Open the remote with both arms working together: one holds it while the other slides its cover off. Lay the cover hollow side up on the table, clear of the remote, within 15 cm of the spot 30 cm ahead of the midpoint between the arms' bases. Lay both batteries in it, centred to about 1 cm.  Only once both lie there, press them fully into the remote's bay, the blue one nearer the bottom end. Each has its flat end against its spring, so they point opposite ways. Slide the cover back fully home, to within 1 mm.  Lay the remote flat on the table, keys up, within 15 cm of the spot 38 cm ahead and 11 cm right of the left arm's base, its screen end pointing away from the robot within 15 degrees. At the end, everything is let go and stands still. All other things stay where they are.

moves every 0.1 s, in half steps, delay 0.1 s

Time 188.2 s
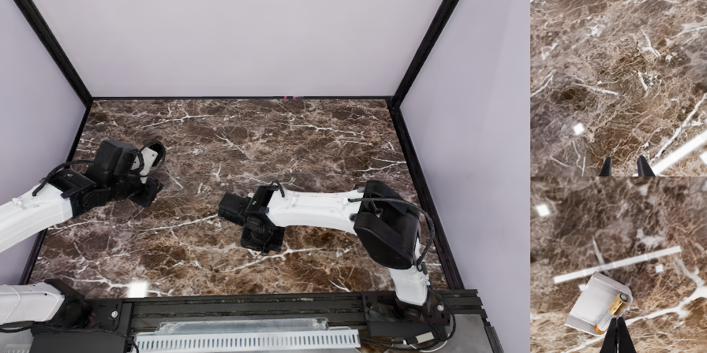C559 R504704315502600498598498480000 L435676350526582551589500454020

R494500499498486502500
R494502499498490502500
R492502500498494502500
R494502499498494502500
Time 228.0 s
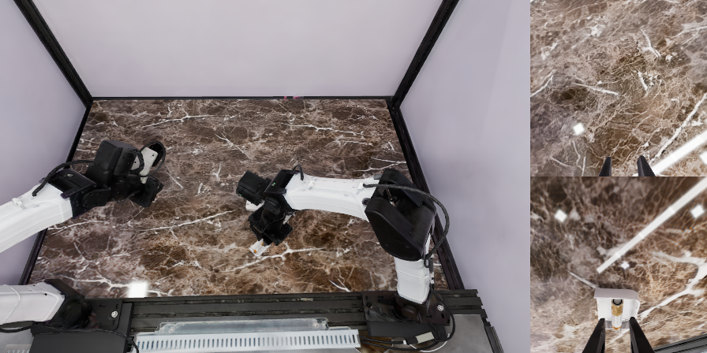C559 R504703318482597482572501431017 L435676350526582551589500454020

R490496500498504509500
R488492502498504509500
R490492500497502507500
R488490500497502507500
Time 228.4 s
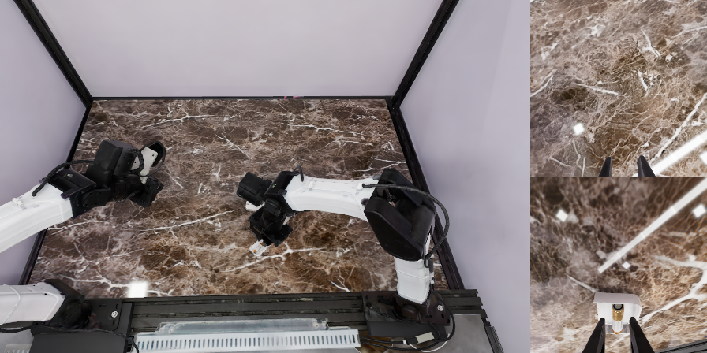C559 R504704318482597483572501430017 L435676350526582551589500454020

R490490500497502507500
R490490502497502507500
R492490502497502507500
R495492503
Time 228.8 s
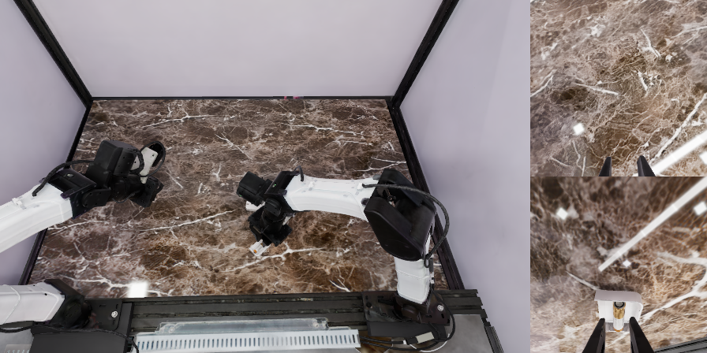C559 R503703318480596481571501430017 L435676350526582551589500454020

R494492501
R496494501
R498494500
R498494500
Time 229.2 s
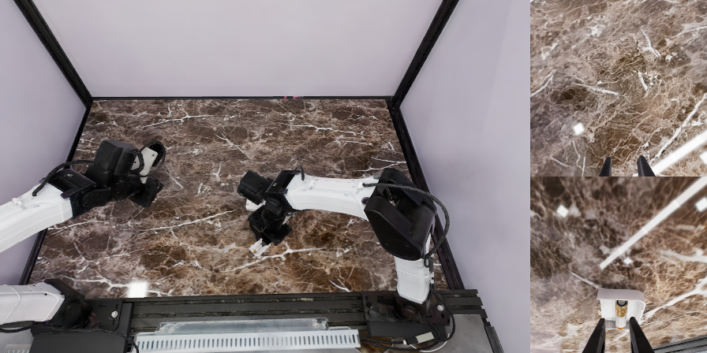C559 R503703318479596481571502429017 L435676350526582551589500454020

R498494500
R498494502
R498494500
R498496500
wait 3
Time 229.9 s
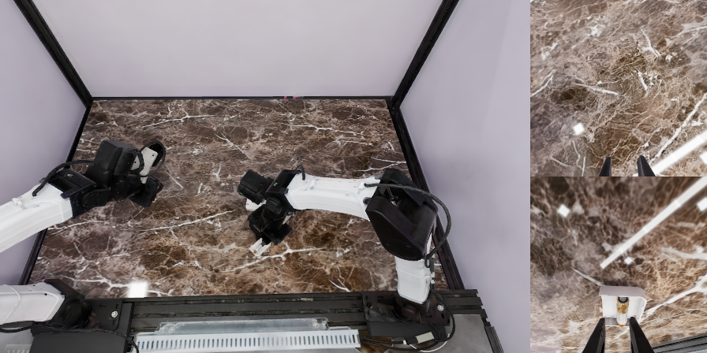C559 R503703319478596481571502429017 L435676350526582551589500454020

hold
R500504500
R502508500500500498500
R502512500
R504514497499500494500
R504518497497500495500
R505522497496500493500
R508526498496500493500
R507530496496500491500
R507528496496500491500
R507528496496500493500
R507528496496500491500
R507528496496500491500
R507528496496500493500
R507524496496500493500
R504514499
R502506500
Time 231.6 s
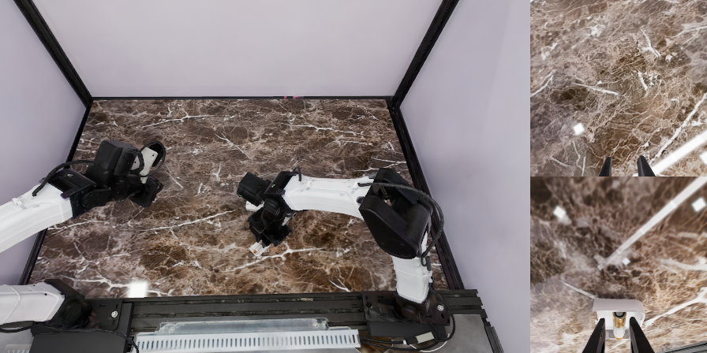C559 R503706318481596479571499429017 L435676350526582551589500454020

hold
hold
hold
hold
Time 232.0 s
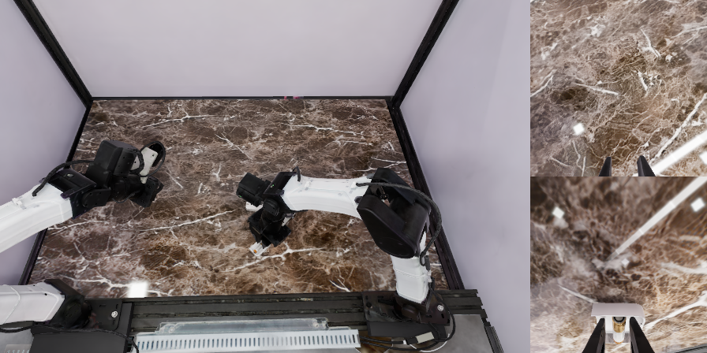C559 R503706318481596479571499429017 L435676350526582551589500454020

hold
hold
R500500500500500500483
R500500500500500500483
R500500500500500500492
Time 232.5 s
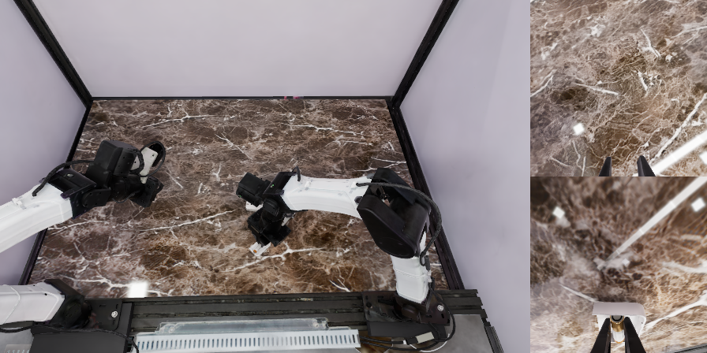C559 R503706318481596479571499429009 L435676350526582551589500454020

R500500500500500500492
R500500500500500500492
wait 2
R500492500
R500486500
R500480500
R504478497
R507460496
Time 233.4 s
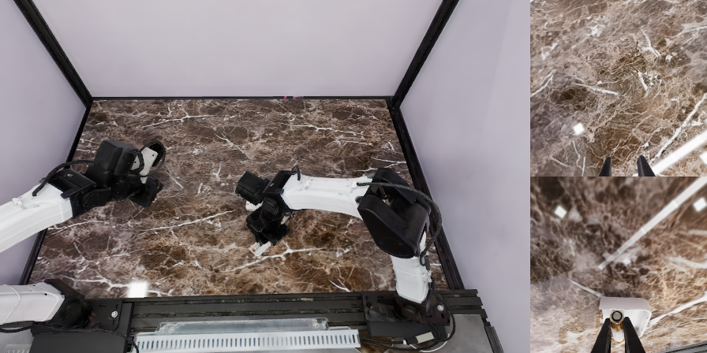C559 R502705319480596480571500429009 L435676350526582551589500454020

R509444494
R517432515504490497492
R529424533507478496492
R542434555513466493492
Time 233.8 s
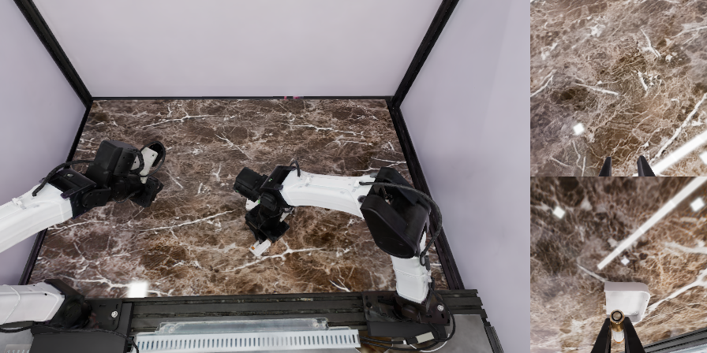C559 R502699320482596479572499431009 L435676350526582551589500454020

R554450569516456491492
R563470571520450488492
R567488568519446484492
R567502568517444482492
